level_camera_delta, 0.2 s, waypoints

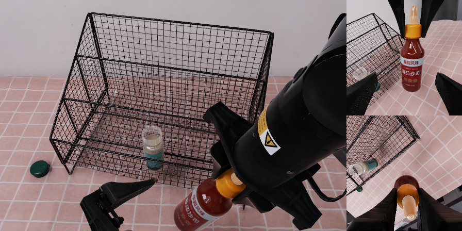R 66 308 181, -22 95 22, 61 31 -73, 30. L -13 350 154, 68 32 66, 57 33 -75, 90. Camera 510, -1 73 69, 100 2 0

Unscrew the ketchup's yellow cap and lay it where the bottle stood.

R497492503503500502470 L500501500499499500501
